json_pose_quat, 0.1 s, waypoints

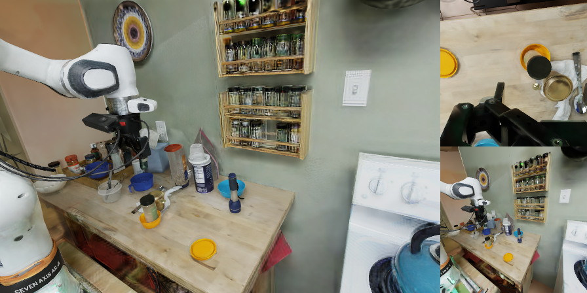R 310 -31 252, -2 2 -100, 13 99 2, 86. Camera -72 -617 540, 77 53 -36, 54 -84 -8
{"arm": {"position": [0.310, -0.031, 0.252], "rotation": [0.010, -0.064, -0.998, -0.010], "gripper": 0.086}}

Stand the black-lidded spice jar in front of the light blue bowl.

{"arm": {"position": [0.330, -0.008, 0.195], "rotation": [0.009, -0.072, -0.997, -0.013]}}
